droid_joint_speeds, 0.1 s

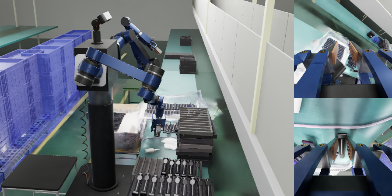R joints -23 82 -81 -101 -38 -19, 299 54 16, -10 49 -87, -98 -19 1, 20. L joints -115 -77 -154 114 -151 154, 276 494 456, 76 -1 -65, 33 -86 40, 26. Camera 430 -1775 928, -10 93 -34, 99 11 0

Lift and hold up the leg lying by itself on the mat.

[-0.02, 0.01, 0.01, -0.02, 0.00, 0.01, 1.00, 0.00, 0.00, 0.00, 0.00, 0.00, 0.00, 0.64]
